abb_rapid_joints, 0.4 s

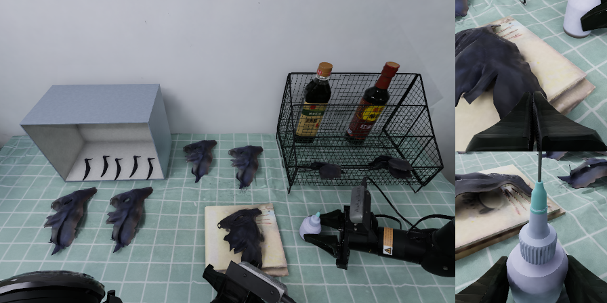R joints -18 119 -25 -78 -67 -3, 281 -166 35, 40 82 -41, 90 -43 1, 43. L joints -82 115 -29 -51 -55 4, 197 -21 35, 73 -46 -51, -53 -85 1, 0. Camera 26 38 561, 69 -2 -72, -2 -100 1
T_ROB_R: MoveAbsJ [-17.7,119.0,-24.8,-78.5,-67.1,-2.6], vmax, fine, tool0;
T_ROB_R: g_MoveTo 42.7;
T_ROB_L: MoveAbsJ [-81.8,114.9,-29.3,-50.6,-55.4,3.7], vmax, fine, tool0;
T_ROB_L: g_MoveTo 0.0;

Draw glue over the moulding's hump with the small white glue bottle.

T_ROB_R: MoveAbsJ [-4.9,95.8,-17.1,-62.2,-52.5,8.3], vmax, fine, tool0;
T_ROB_R: g_MoveTo 37.1;
